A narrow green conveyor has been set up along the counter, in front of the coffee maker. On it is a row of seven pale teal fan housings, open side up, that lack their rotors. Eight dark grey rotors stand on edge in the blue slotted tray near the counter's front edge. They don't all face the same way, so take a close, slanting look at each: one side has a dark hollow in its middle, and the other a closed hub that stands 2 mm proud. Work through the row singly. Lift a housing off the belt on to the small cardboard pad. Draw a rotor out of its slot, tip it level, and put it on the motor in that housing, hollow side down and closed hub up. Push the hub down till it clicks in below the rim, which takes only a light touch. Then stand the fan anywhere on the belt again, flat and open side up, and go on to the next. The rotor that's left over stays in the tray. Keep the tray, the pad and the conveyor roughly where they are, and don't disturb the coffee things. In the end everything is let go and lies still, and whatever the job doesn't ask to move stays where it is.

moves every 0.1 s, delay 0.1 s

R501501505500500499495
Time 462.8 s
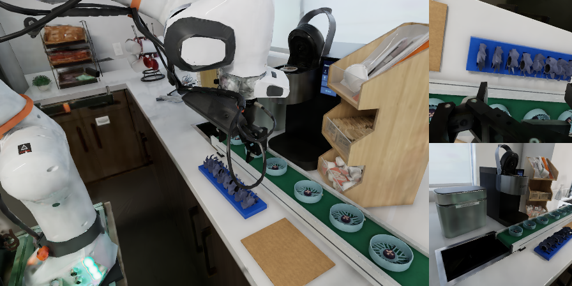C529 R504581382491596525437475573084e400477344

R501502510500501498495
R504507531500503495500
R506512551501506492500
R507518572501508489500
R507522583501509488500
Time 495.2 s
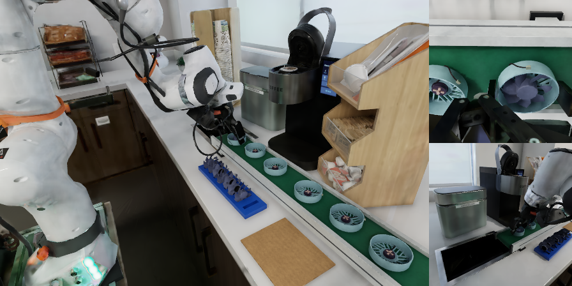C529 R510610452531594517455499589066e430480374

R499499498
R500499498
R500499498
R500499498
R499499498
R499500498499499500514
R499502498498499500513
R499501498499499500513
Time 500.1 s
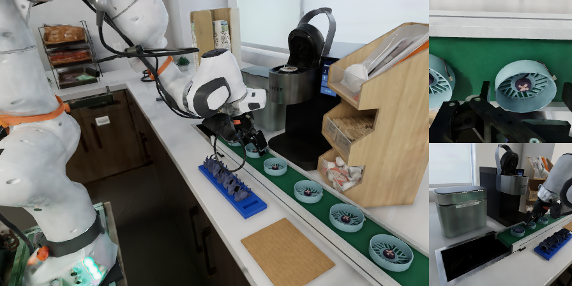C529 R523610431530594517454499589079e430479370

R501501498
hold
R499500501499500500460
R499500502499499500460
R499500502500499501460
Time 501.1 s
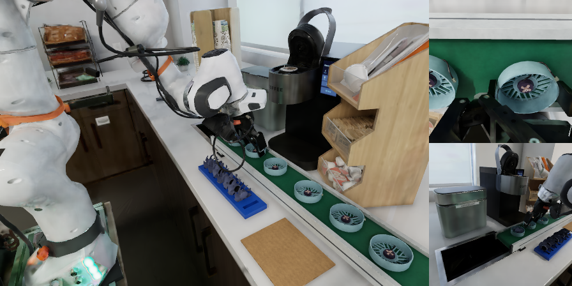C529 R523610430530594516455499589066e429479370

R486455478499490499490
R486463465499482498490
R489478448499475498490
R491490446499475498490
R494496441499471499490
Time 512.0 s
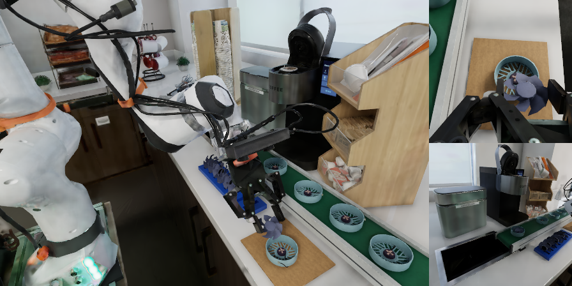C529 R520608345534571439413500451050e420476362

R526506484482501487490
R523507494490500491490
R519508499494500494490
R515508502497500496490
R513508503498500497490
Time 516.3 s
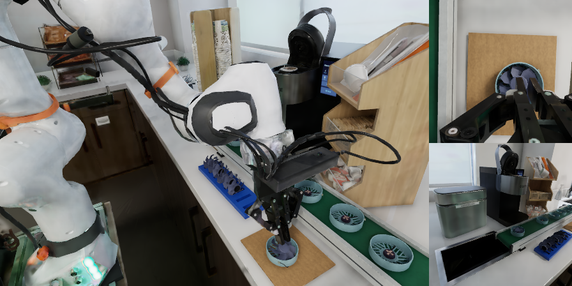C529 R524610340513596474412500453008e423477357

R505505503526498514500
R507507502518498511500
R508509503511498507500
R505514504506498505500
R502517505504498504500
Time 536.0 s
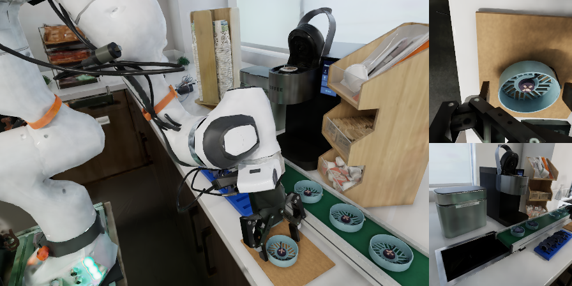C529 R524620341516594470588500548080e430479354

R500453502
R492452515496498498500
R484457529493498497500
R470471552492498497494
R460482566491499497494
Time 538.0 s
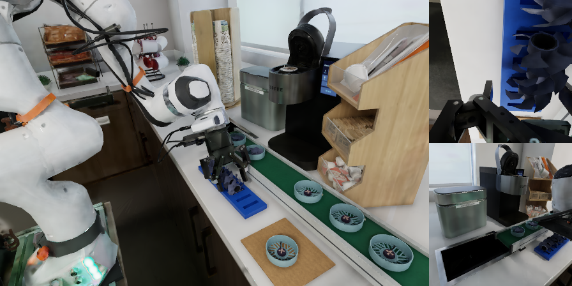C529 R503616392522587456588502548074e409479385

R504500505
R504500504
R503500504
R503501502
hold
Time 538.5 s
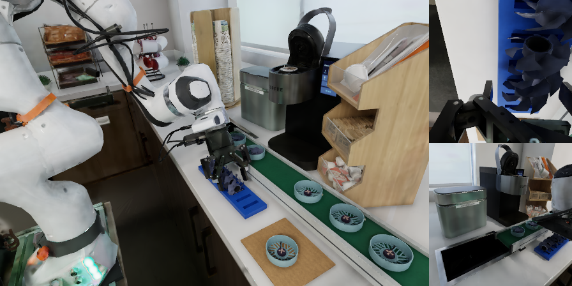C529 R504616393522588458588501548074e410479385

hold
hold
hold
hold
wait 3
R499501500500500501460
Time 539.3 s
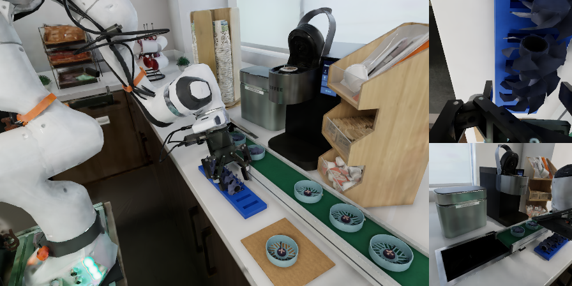C529 R504616393523588458588500548074e410479385

R498501500500500500460
R499501500500500500460
R499500500500500500460
R500500501500500500460
R499500500500500500460
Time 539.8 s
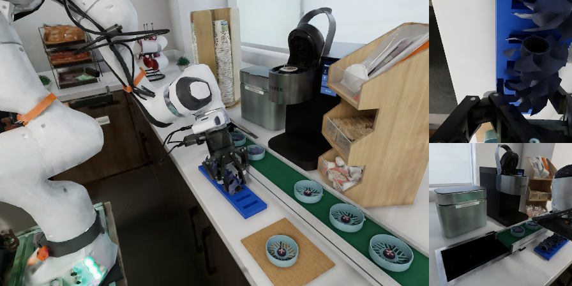C529 R504617393523588458588500548050e410479385

R499497500500500500460
R499494500500500500460
R499481501
R499468500
R500458497500500501490
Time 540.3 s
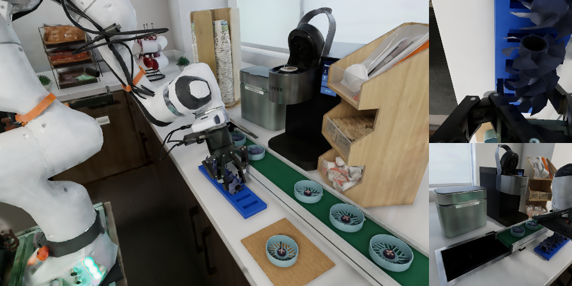C529 R504615394523588459588499548050e409479384

R501451495501499502490
R505459487506498504490
R508469479512498507490
R511484466521498513490
R512497457529497517490
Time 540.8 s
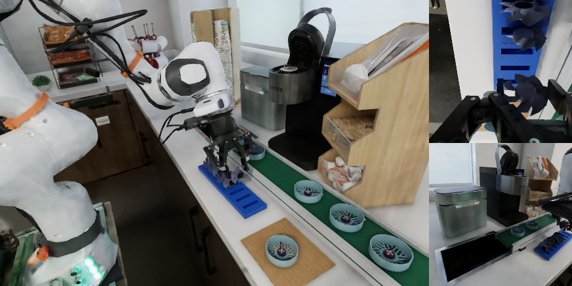C529 R507603390519592467588499547050e400478381

R514506454535497520490
R516512456538496521490
R519513460540496521490
R522512464541496522490
R527509466542496521490
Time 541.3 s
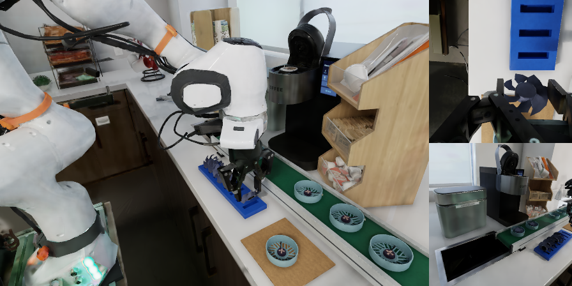C529 R510605369497600506588499547050e412476366

R530508464542496521490
R533508463543497520490
R535508461543497520490
R535507464541498519490
R535506466538498517490
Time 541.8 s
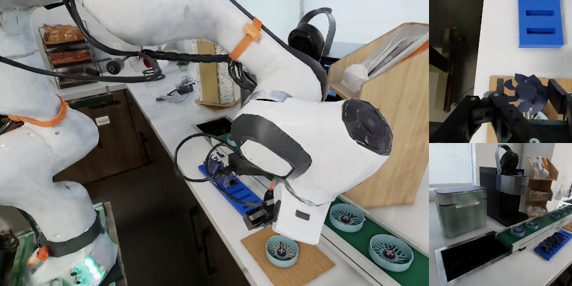C529 R516608352472582550588501547050e439484347

R530505476530498513490e566564452
R525504485524498509490e550555467
R518502495516498505490
R512500503510497503490
R507498506507497502490
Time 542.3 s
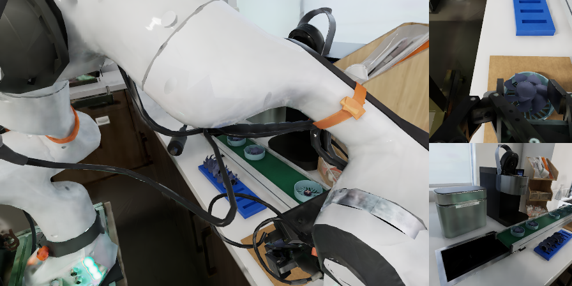C529 R522613341462559571589501546050e458502329

R504497507505498501490
R502496506504498501490
R502495505504499501490
R502494504504499500490
R502494503503499500490
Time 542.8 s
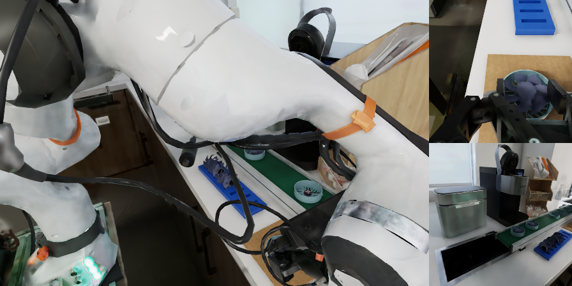C529 R522615342460556572588502548050e461505328

R502494503503499500490
R502494503503499500490
R502494503503499500490
R503495504503499500490
R503496503
R502497502
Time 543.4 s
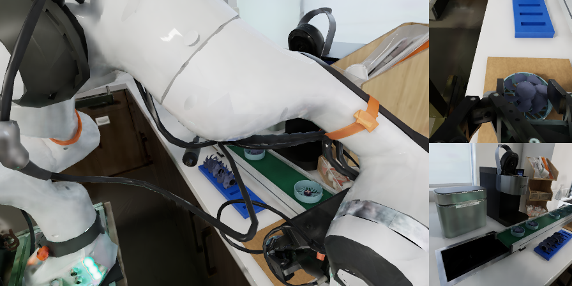C529 R522614343459555573588502548050e462505329

hold
hold
hold
hold
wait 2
R499501499500501500514
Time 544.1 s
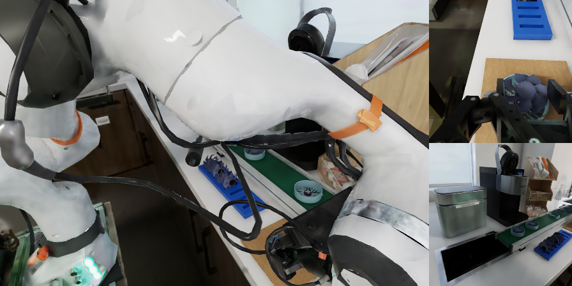C529 R523613343459554573587501549050e462506329

R499501498500501499514
R499501498500501499514
R499501498500501500507
R499498499
R499495500
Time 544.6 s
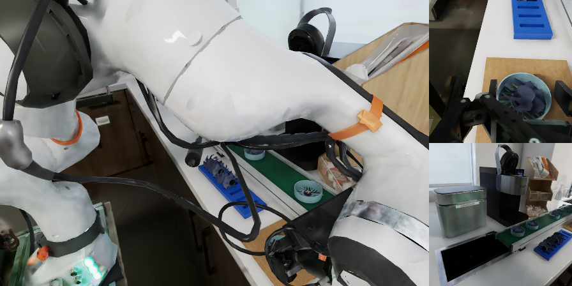C529 R523613343459554573588501548064e462506329

R499489500499501499500
R499484500
R499485499490500494500
R499487499482500490500
R498492499472500485460
R493495500464500483460
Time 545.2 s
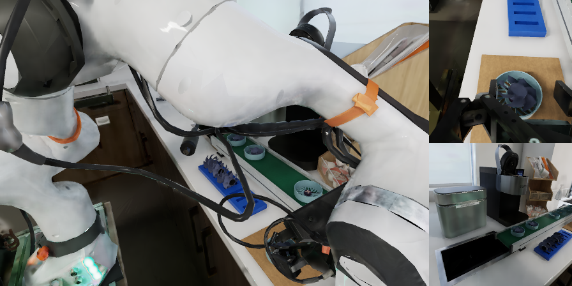C529 R526611342464561570588498547062e459502332

R488497501460500481460
R484496501458500480460
R482496499458501480467
R481497498458501479476
R482496497463501481486
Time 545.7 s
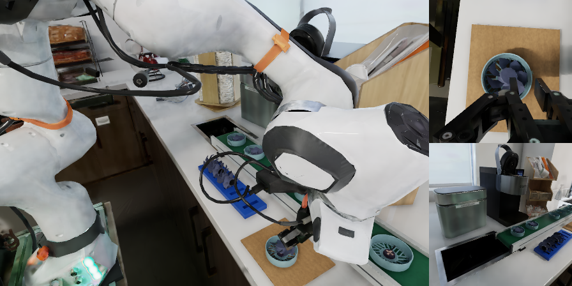C529 R529612341482593533588499548018e444486347

R483496499468501483500
R485496500479500488500
R488497500487500491500
R490500499493500494500
R492503498495500496500
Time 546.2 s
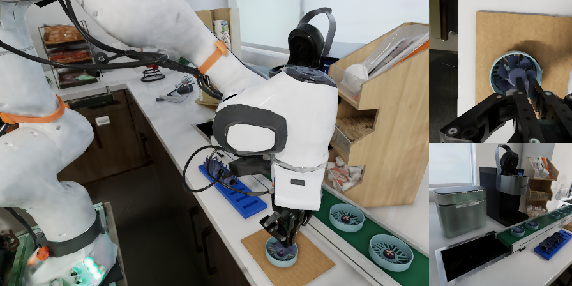C529 R526613341497600504588501548008e432479355

R492506499496500497500
R493507499496500497500
R493508499496500498500
R492509500496500498500
R493508500497500498500
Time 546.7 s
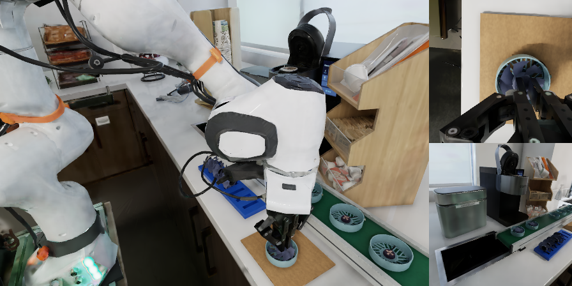C529 R524616341498600503588501548008e432479355

R493508501497500498500
R495506500497500498500
R495505500497500498500
R495505500497499498500
R495505500497499498500
R497499500497499498500
R498493500497499498500
R499486500497499498500
R501479500497499498500
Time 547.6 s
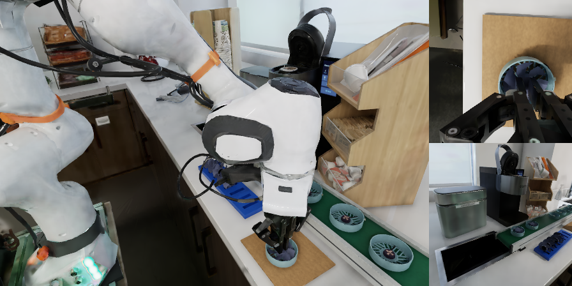C529 R523616341498600503588500547008e431479355

R502481499494500496540
R501485499491500494540
R502492499484500490540
R503498500479500486540
R502501503478500484540
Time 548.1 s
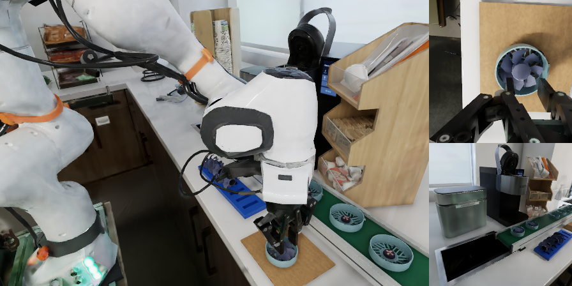C529 R526613339504600493588500547034e429478356

R500501506479499483540
R499498507485499486535
R498496507490499489526
R498494507495499492517
R498493506497499494508
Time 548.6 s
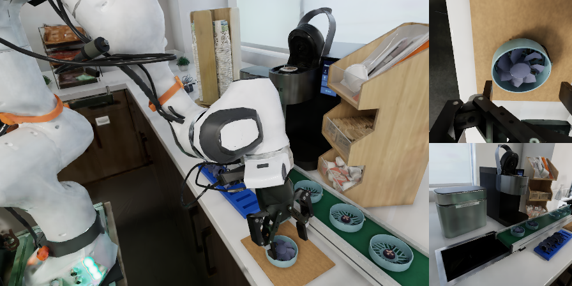C529 R527616338517594470588499547079e429478356

R497493506499499496500
R497493507500498496500
R497494507500498497500
R496494506500498497500
R496496504
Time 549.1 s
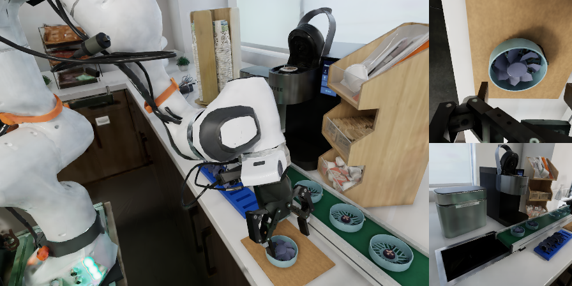C529 R528615339520593469588497547083e428478357

R497498502
hold
hold
R502501499
R502501500
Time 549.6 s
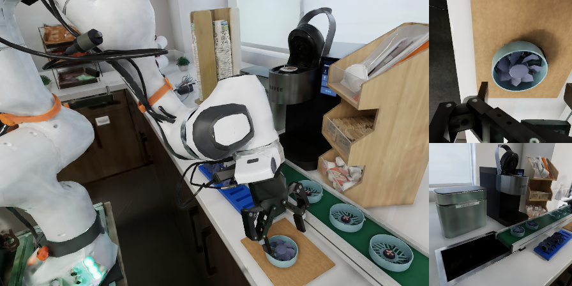C529 R526614340522593469588495548083e426477357

R502501500
R502501500
R502501500
R502501500
R502501500
R502501500
R501502500
R501504500
R498509500500500502500
R496515501500500504500
R494519501500500505500
R493521501500500505500
R494517500500500504500
R497512500500501503500
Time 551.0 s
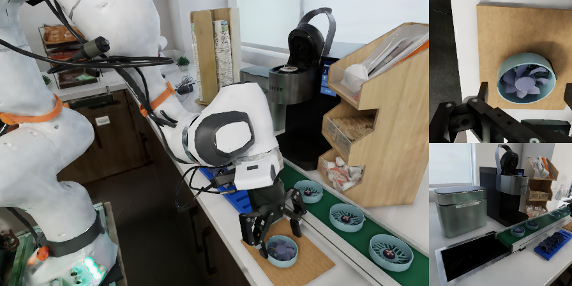C529 R524618340518594470587498548083e428478356

R499507499
R501504498
R501502498
R501502498
R501502498
R501502498
R501502498
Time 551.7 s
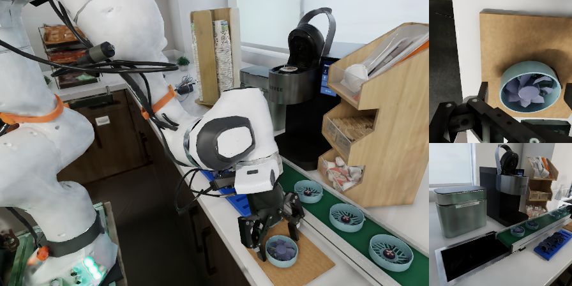C529 R523620341517594471588499548083e430479356

R501501498
R500501498499500501460
R500500499499500501460
R499500499499500501460
R499500500500500500460
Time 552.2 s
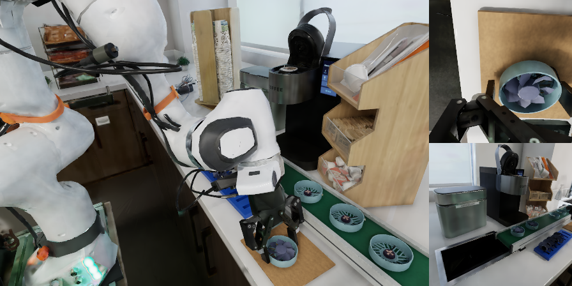C529 R524621340516594470588500548067e431479356

R499495501500500500460
R499489501500500500460
R499466501500500500460
R499444502
R499431509500494500490
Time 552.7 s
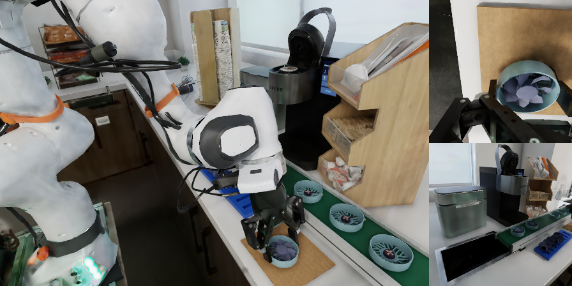C529 R524618339515594470589501546065e429479356

R497426517500488499490
R496445541500471500490
R496466561500457500490
R495485578501445501490
R496496587502438501490
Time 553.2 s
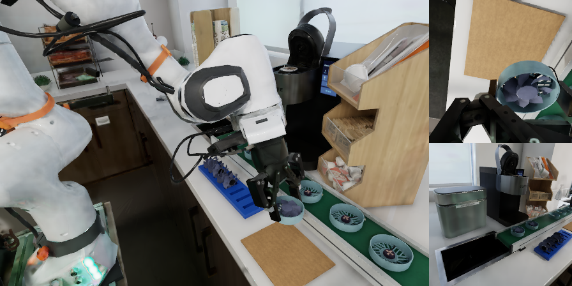C529 R528598351523594474572501570065e414475362

R498498589502434500490
R501498585502434499490
R500497558502452498490
R503498554502454498490
R503499535501467498490
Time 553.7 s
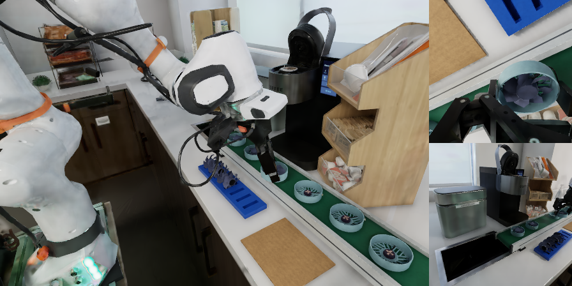C529 R529598383532595497505501600065e413475362

R506500544501462498490
R507499534501471498490
R512504535502473497490
R517509533502476497490
R523519527502482496490
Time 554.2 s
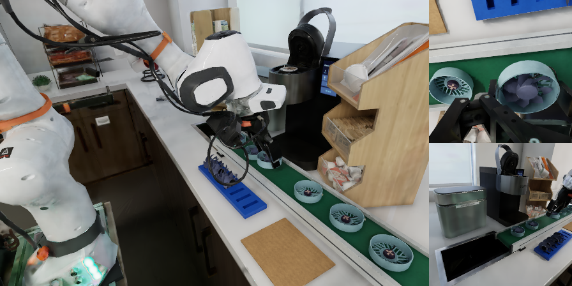C529 R529598397530595510466501594065e416476362

R528528520502489495490
R523528510502495496490
R517524503501497498490
R510516499
R507509498500499499490
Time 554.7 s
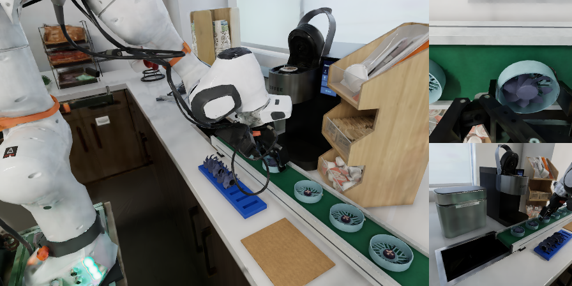C529 R533608404530594515455500589065e427478367

R505504498
R505501498
R505499498
R505498498
R505498498
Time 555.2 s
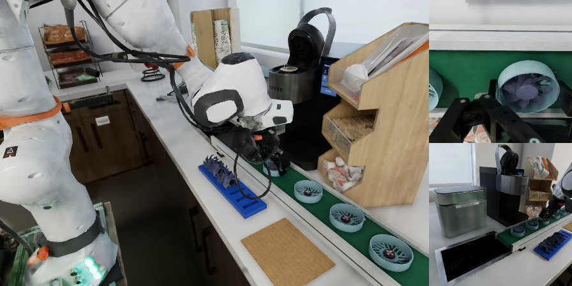C529 R534610404529595515455500589065e430479368

R505498498
R504498498
R502499498
hold
hold
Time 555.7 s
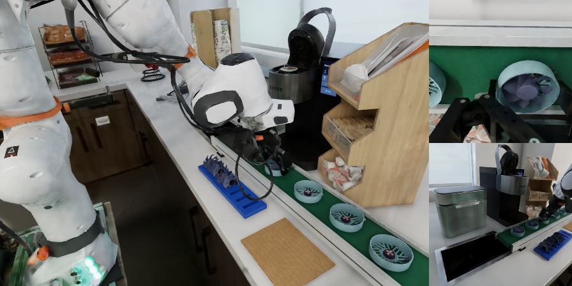C529 R535610403531594515455500589065e430479368

hold
hold
R498501500500500501515
R498502499500500501515
R498502499500500501515
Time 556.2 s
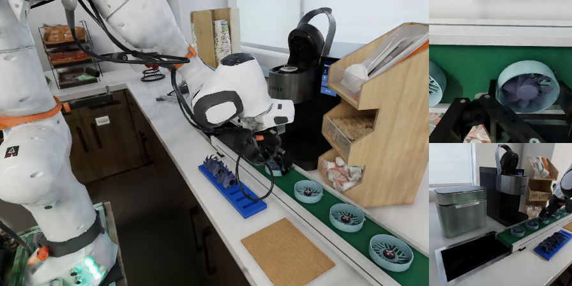C529 R535610403531594516455500589068e430479368

R498502499500500501508
R498502500
R498501500
R499496500
R499490500
R500479498
R501467497
R507470483
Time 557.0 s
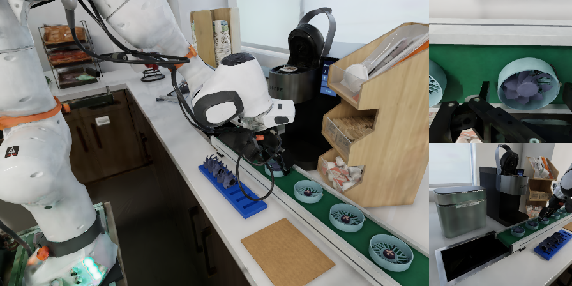C529 R536609403531594516454500589080e430479367

R513476470499500500500
R523489450499500499500
R530498437
R532503436500499499500
R534506441
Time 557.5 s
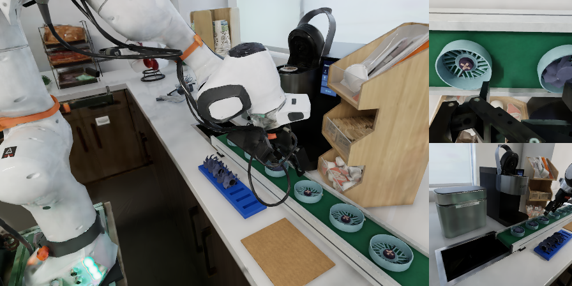C529 R542603389534593516455501589080e428478364

R526506460
R519505477
R512503492
R507501500
R504499502
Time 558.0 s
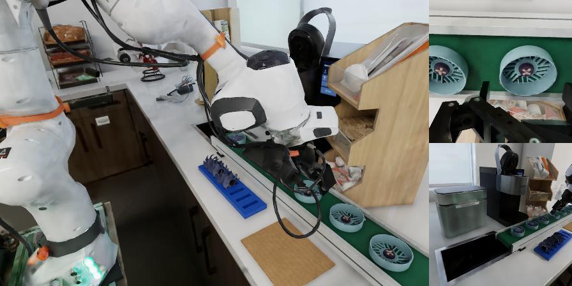C529 R550605375535592515455503589080e433480363

R502499502
R501499502
R502499501
hold
hold
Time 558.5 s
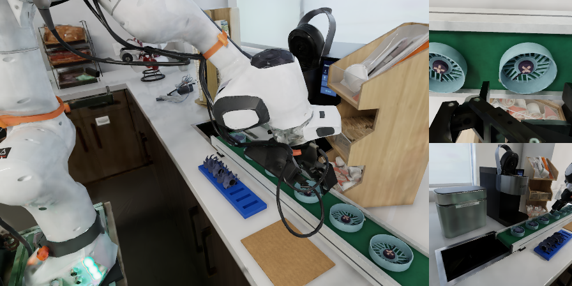C529 R550604375534593516454501589080e434480363

hold
hold
hold
hold
hold
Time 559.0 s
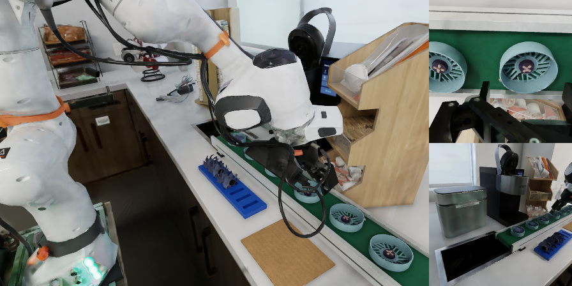C529 R551605375533593516454501589080e435480363

hold
R498502499
R498504499
R495511499499501502500
R492518499499501503500
R492518499499501503500
R493516499
R495510499
R497505499
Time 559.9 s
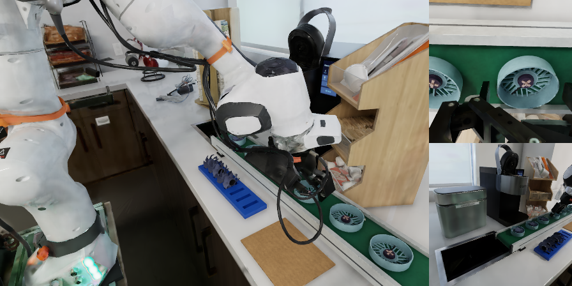C529 R549610375530594516454500589080e437481364

R498501499
hold
hold
hold
hold
R498500500
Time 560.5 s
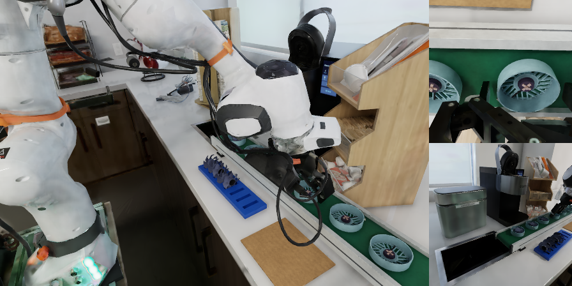C529 R549611375530594516454500589080e438481364

R498500500500500500460
R498500500500500500460
R499499500500500500460
R499499500500500500460
R497494500500500500460
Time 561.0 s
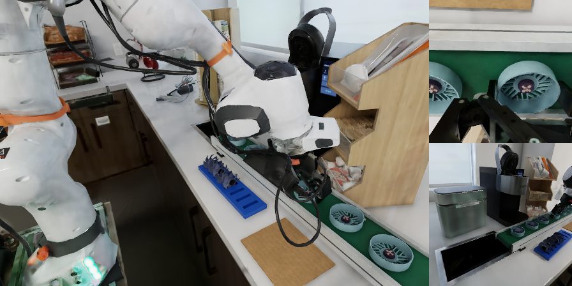C529 R549611375530594515454500589067e437481364

R495488499500500500460
R490472496
R485458493
R480459487500508501490
R476465481500515502490
